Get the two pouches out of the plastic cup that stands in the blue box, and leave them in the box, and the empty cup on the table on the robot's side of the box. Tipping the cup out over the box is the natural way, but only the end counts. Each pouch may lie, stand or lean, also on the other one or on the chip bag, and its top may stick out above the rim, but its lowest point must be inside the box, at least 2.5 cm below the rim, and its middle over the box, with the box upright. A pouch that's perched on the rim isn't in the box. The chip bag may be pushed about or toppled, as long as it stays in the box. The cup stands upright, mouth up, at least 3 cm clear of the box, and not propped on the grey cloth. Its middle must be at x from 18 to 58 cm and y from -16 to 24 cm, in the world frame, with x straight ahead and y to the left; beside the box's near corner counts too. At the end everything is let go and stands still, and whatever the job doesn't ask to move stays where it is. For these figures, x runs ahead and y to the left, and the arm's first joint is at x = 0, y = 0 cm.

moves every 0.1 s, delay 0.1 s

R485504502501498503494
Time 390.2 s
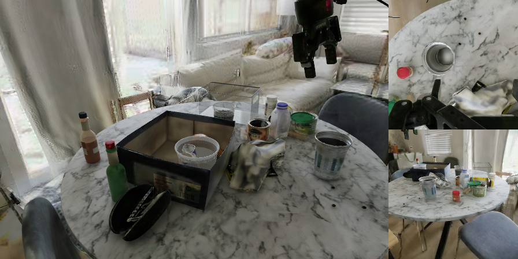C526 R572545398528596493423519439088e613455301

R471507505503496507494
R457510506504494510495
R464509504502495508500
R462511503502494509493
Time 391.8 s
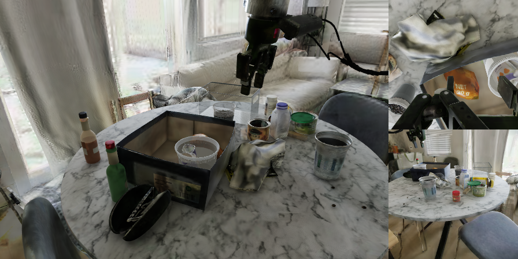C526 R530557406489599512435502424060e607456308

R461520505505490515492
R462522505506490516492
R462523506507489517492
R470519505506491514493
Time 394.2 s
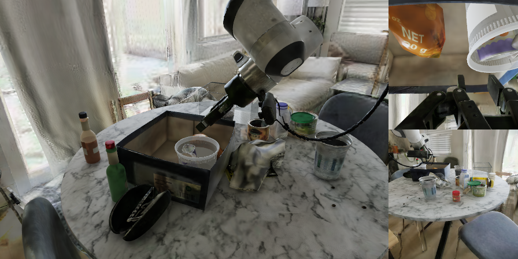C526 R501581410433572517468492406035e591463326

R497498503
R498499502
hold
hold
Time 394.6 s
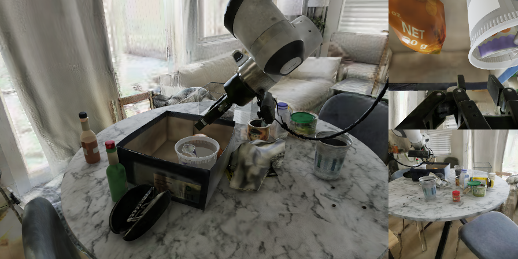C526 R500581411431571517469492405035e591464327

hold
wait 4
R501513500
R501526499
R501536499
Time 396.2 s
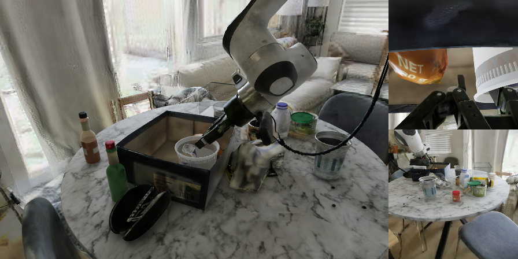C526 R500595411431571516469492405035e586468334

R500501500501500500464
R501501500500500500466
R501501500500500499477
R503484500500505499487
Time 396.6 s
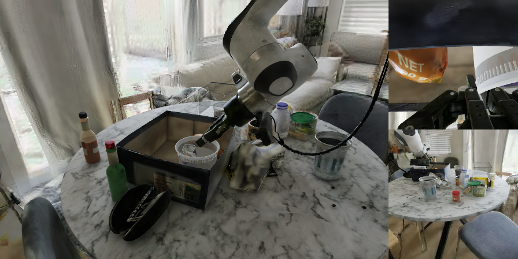C526 R500594411431570517469492405009e586468334

R505468500500509499493
R498448502501507495493
R491432502501503491493
R490439499501501492493
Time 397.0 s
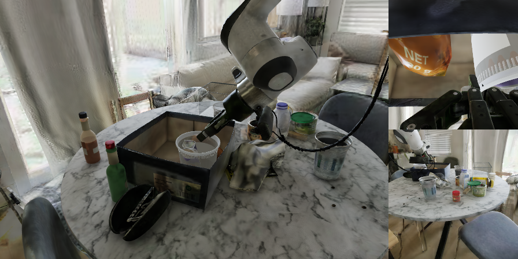C526 R500587413435573519466494406006e587466331

R486441498502499490493
R489455497502499491493
R488457500502498488493
R491463502502499490493
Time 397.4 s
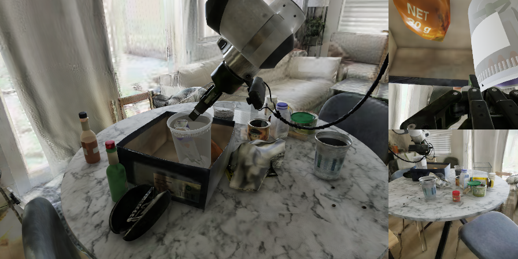C526 R495575413440578518469498405006e590463325

R484456507503498487493
R487463505502499490493
R480454509503497487493
R486464506502498490493
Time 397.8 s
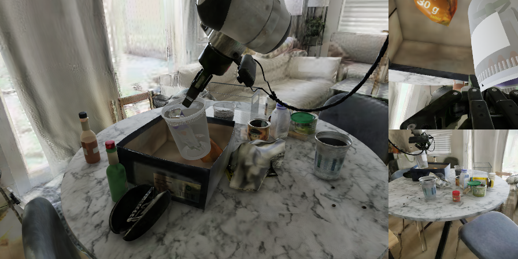C526 R491566415450584519473506404006e590463323

R490473505501500494493
R496484502500502497493
R500491501
R501494500
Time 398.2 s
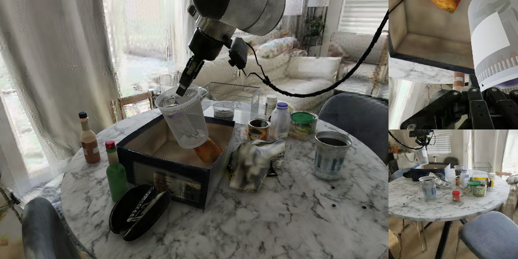C526 R488560417455587519475509403006e590463323

R499493499
R498493499
R499494499
R500496499
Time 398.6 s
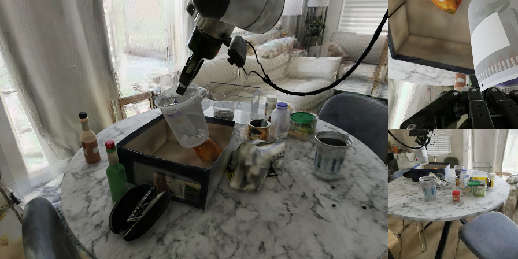C526 R488559417456587520474509404006e590463323

R502497499
R502498499
R502499499
R501499498
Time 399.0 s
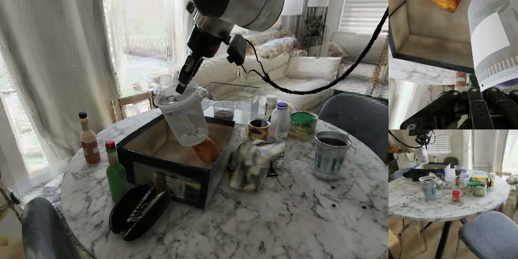C526 R488558417456588520474509404006e590462323

R501500498
R501501498
R501501499
R501501499
R501501499
R501501499
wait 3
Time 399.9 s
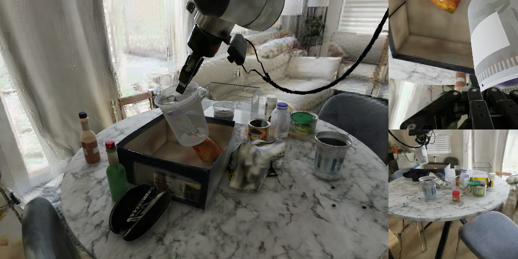C526 R488558417456588520474509404006e590462322

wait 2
R499498502502497493493
R498497505504494486493
R497495511506492481493
R494494518508492479493
R492497527509492479493
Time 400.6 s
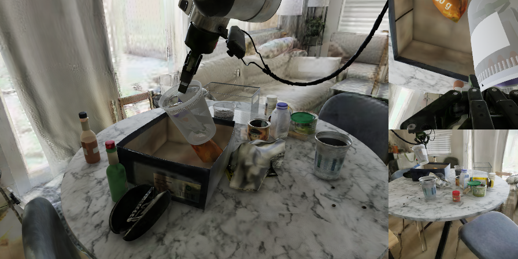C526 R490556417469593522484518403006e589463323

R491503534510492478493
R490509540511492478493
R489513543512492478493
R488517544513491479493
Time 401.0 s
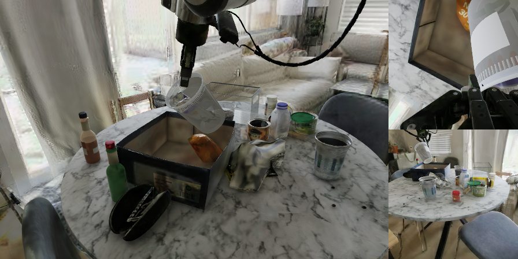C526 R491555423486595529496529404006e585465325

R487518545513491479493
R487519544514491479493
R488520543515491479493
R487520541516490480493
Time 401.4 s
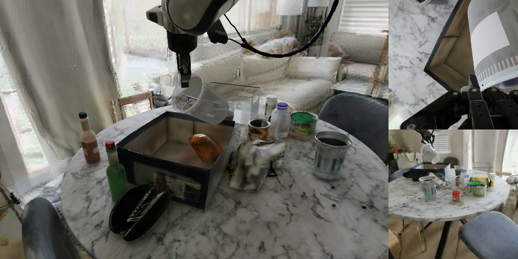C526 R491559433502591541513540409006e576471329

R487521538517490480493
R487521534518490481493
R488521531518490481493
R486520525519490482493
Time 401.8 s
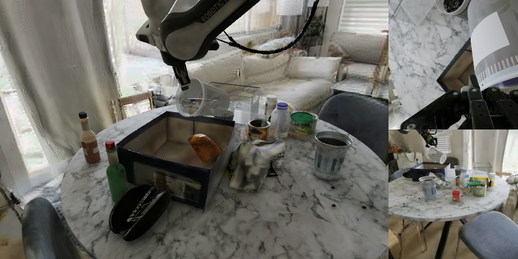C526 R490564443515580557533551420006e568478331

R485519521519489483493
R483518514520488484493
R482518509520487485493
R482516503521487486493
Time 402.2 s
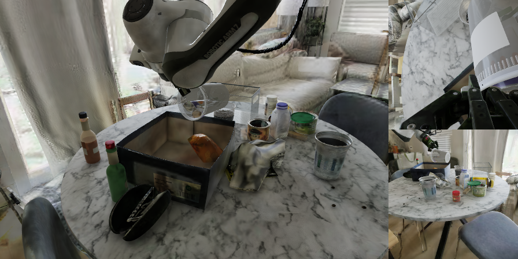C526 R489568447521565573549558435006e561482329

R484516498521487487493
R486514495521487487493
R487512493520487487493
R490510495514490491493
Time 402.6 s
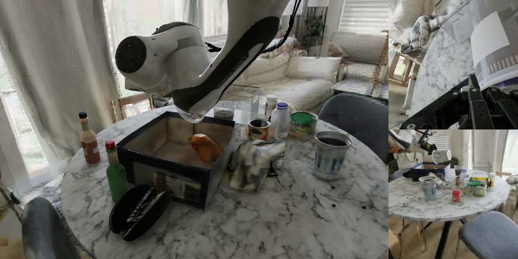C526 R486570446519544588564562455006e556486324

R491508495514490491493
R492505496515490491493
R493504497513491492493
R493505494515491492493
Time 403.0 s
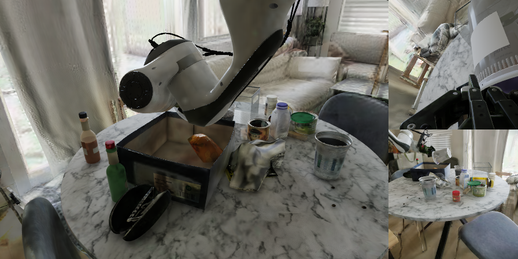C526 R484571445514531594572562469006e553487320

R492505492516491491493
R493505492515492492493
R494507493510495495493
R496508496506497497493
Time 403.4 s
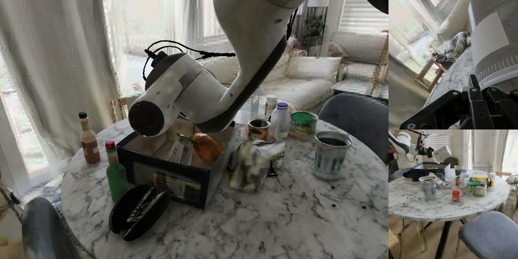C526 R483570443508519598577561482006e551489317

R497508499503499498493
R498507500502499498493
R498508499
R497508499
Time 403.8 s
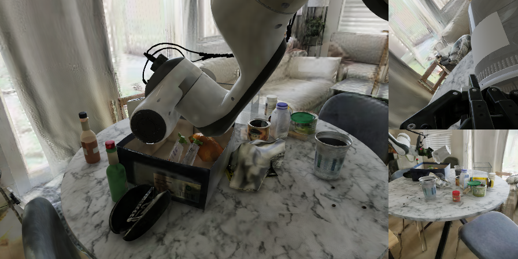C526 R483570443507516598578561485006e550490316

R497507499
R498504499
R498500501
R498498501
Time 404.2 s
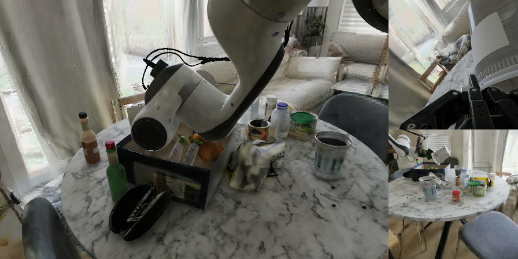C526 R483572442507515599579560486006e548491315

R498497502
R499498501
hold
hold
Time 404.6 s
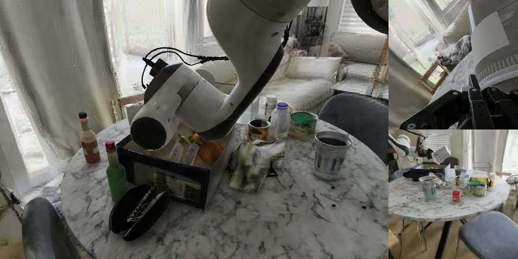C526 R482572442507514599579560486006e548491315

hold
R503494500493501504493
R505487500486501509493
R510481495479502513493
R515476489474502515493
R522474478472502515493
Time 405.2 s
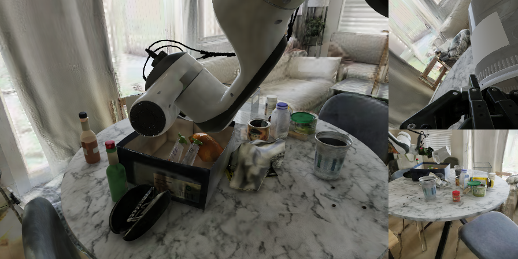C526 R482569443506522597574565480006e552487316

R525477468471501516493
R529480457471501516493
R530483449471500516493
R532486444471500515493
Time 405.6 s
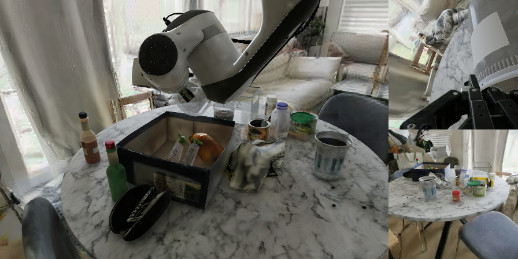C526 R488560438503547588560569461006e567474318

R532487442472499515493
R527491451478499511494
R527492450479498511494
R527494448479498512493
